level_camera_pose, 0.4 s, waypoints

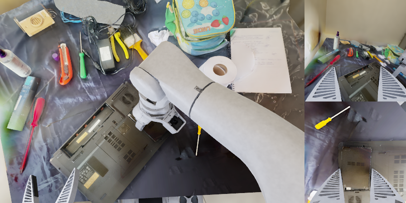R 21 722 153, -3 100 1, -66 -1 -75, 84. L -230 608 -28, -3 35 94, 94 -30 14, 118. Camera 781, 4 96 28, 100 -4 0
R505681288497600501434499425084 L442652243497535594594470514118

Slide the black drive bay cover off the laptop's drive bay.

R505682288497600501434499425085
